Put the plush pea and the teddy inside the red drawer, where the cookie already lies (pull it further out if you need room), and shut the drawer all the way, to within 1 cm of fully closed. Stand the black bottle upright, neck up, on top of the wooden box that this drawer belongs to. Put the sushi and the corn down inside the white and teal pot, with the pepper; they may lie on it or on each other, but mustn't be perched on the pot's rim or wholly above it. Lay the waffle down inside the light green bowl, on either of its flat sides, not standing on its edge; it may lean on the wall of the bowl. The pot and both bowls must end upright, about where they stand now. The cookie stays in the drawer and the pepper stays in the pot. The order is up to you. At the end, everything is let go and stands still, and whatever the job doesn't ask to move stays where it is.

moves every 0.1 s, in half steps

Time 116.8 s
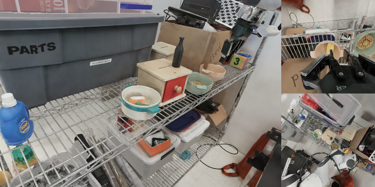C530 R597560434486598512423496437038e623445320

R496530548505512510500
R495526544505510508500
R493524543503508508500
R493524541503508508500
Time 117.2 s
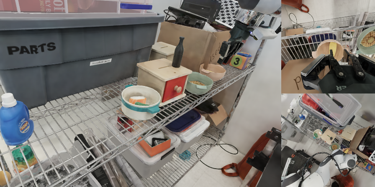C530 R597562437485598513420495440038e623449321

R495526539503508508500
R495528537503508508500
R496526532503506508500
R496520528502504506500
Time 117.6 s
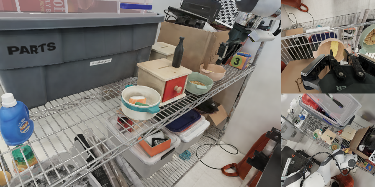C530 R597565439484598514418495443038e623452322

R496516524502502506500
R496512522502502506500
R496512520500502506500
R495512518500502506500
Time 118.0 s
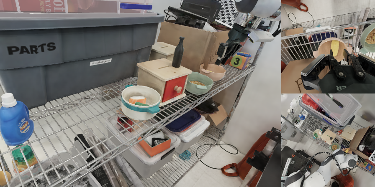C530 R597565440484598514418494444038e623453323

R495512516
R497508512
R496502506
R496498502
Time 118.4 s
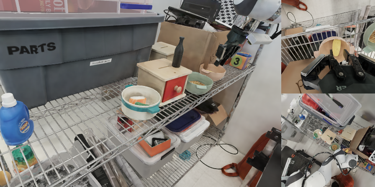C530 R597567442482597515417493445038e623456324

R496494498
R496494496
R498496496
R500498496
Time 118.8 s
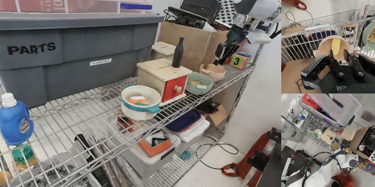C530 R596566443482597515417493444038e623457324

R502500496
R502500496
R502500496
R502500496
